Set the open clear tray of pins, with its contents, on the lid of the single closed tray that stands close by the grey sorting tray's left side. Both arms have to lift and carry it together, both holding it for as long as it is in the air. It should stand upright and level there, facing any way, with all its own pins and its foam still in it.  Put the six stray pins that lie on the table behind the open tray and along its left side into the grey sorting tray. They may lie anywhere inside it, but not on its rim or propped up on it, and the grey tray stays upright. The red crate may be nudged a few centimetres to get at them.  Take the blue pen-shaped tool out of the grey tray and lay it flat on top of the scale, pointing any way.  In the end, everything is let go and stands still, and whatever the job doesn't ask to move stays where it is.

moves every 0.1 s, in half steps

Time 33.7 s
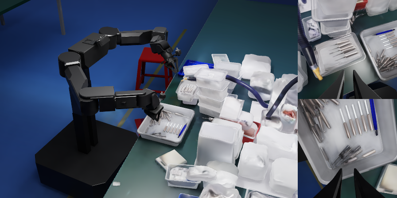C535 R509786614521597512576491436020e426728588 L541760699550575457435500424015e519733792

R486530476499504503500 L488488488497506499500
R484528477498504505500 L488488488
R482528478499506507500 L491490491
R485524478501506506500 L494490492
R484524481500506504500 L494490492
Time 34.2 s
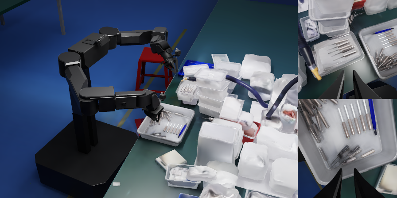C535 R509787614522597512576490436020e426728588 L541761698548576456433500425015e519733792

R484524481500506504500 L494490492
R483524484501504506500e492498497 L494490492
R487518487e495496498 L496490496
R495504489 L499492498
R502494495 L500494500
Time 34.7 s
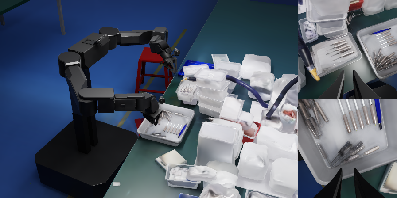C535 R507791612519598511575492435020e426728588 L539760697548575455432500426015e519733791

R503494496
R502496499
R502496499
R502494499
R502496499
R502496499
